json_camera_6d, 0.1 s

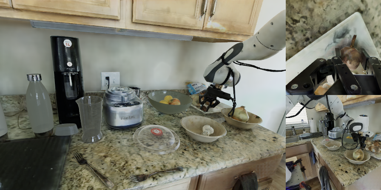R 423 96 974, -21 86 46, -94 -31 14, 38. Camera 394, 6 -95 -31
{"arm": {"position": [0.423, 0.096, 0.974], "rotation": [-0.265, 0.404, -0.876, -0.941, -0.307, 0.142], "gripper": 0.038}}

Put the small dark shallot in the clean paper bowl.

{"arm": {"position": [0.423, 0.095, 0.975], "rotation": [-0.264, 0.412, -0.872, -0.941, -0.307, 0.140], "gripper": 0.000}}
